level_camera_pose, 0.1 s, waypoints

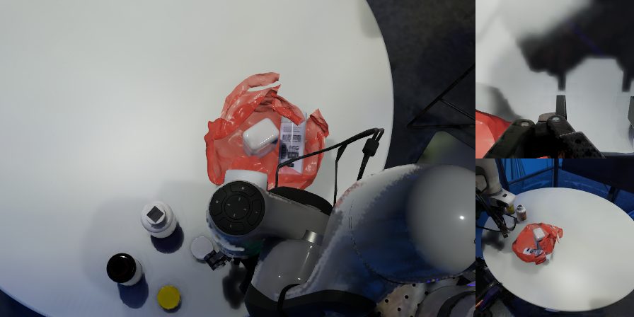R 9 1147 141, 2 100 -1, -78 1 -63, 56. Camera 1184, 0 97 25, 100 0 0
R502787285502600499422501437056

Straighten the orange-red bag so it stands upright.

R507787286500600500412500452056
